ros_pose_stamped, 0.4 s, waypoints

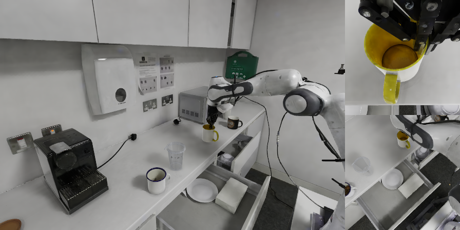R 697 -195 121, 1 0 -100, -1 -100 0, 5. Camera 228 773 601, 61 -71 -35, -76 -65 0
pose: {position: {x: 0.6968, y: -0.1946, z: 0.1214}, orientation: {x: 1.000, y: -0.007, z: 0.007, w: 0.001}}
gripper: {position: 0.0055}

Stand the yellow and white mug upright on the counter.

pose: {position: {x: 0.7094, y: -0.2117, z: 0.0962}, orientation: {x: 1.000, y: -0.009, z: 0.000, w: -0.003}}
gripper: {position: 0.0004}
